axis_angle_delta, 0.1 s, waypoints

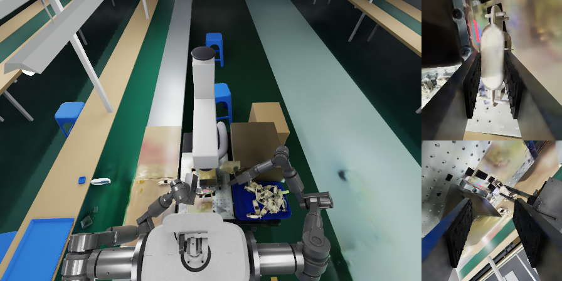R 419 -181 212, 3 66 -75, -60 61 52, 37. L 427 20 72, 27 -30 -92, -93 15 -32, 19. Camera -119 -42 1262, 63 -2 -78, -3 -100 0

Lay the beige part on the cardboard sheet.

right position: -0.1 -0.1 -0.1; rotation: 0.57 -0.17 -0.80 0.3; gripper: 3.8
left position: 0.3 2.4 0.2; rotation: -0.10 0.40 -0.91 6.4; gripper: 1.6
